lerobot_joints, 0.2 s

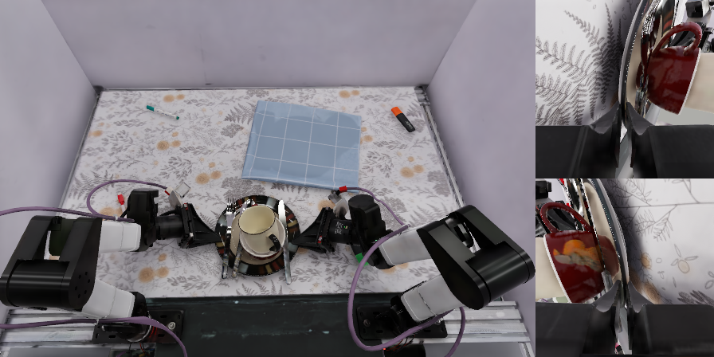R joints 24 89 13 39 -39 62, 197 -74 27, 31 82 -48, -11 -47 -88, 5. L joints -4 89 20 13 57 -33, 208 137 29, 26 -85 -45, 3 -46 89, 5. Camera -101 15 831, 52 -2 -86, -2 -100 1
{"right_j1.pos": 23.9, "right_j2.pos": 89.4, "right_j3.pos": 13.3, "right_j4.pos": 39.1, "right_j5.pos": -39.0, "right_j6.pos": 61.9, "right_grip.pos": 6, "left_j1.pos": -3.6, "left_j2.pos": 88.9, "left_j3.pos": 19.7, "left_j4.pos": 12.7, "left_j5.pos": 56.5, "left_j6.pos": -33.1, "left_grip.pos": 5}

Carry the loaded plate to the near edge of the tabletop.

{"right_j1.pos": 23.5, "right_j2.pos": 89.8, "right_j3.pos": 13.5, "right_j4.pos": 39.0, "right_j5.pos": -39.3, "right_j6.pos": 60.9, "right_grip.pos": 0, "left_j1.pos": -4.1, "left_j2.pos": 89.6, "left_j3.pos": 19.3, "left_j4.pos": 12.8, "left_j5.pos": 55.2, "left_j6.pos": -33.6, "left_grip.pos": 0}
